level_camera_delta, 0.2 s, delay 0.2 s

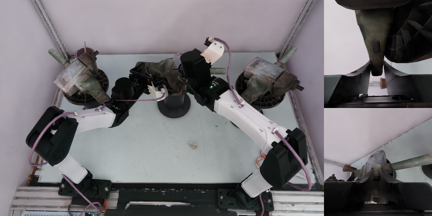R 77 652 585, 10 31 94, 85 46 -25, 24. L -98 729 632, 53 6 85, 11 98 -14, 39. Camera 967, -3 85 52, 100 4 0

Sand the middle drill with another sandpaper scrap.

R500513518494500499476 L500500500500500500461
